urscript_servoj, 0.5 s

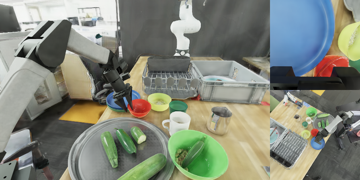R joints 36 139 108 -48 22 -26, 425 204 43, 36 -20 -91, 78 -46 42, 29. Camera 242 -279 405, 37 81 -46, 90 -43 -5
servoj([0.6232, 2.4312, 1.8854, -0.8337, 0.3884, -0.4590])
rq_move(157)

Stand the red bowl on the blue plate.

servoj([0.6225, 2.3775, 1.8865, -0.8506, 0.3855, -0.4589])
rq_move(255)
